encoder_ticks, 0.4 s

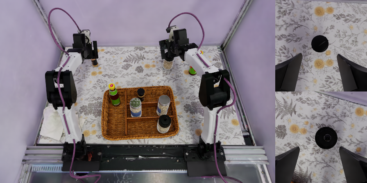R joints 14 119 102 -24 -1 -2, 546 -163 163, 73 21 -65, 28 -96 0, 85. L joints 1 120 96 -16 1 -2, 566 316 133, 77 2 -64, 3 -100 1, 73. Camera -183 2 953, 51 2 -86, 0 -100 -2
2206,3406,3211,1773,2032,2031,85,2062,3415,3140,1863,2056,2026,73

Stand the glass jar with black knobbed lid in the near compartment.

2194,3391,3223,1757,2048,2044,85,2062,3415,3140,1863,2056,2026,73
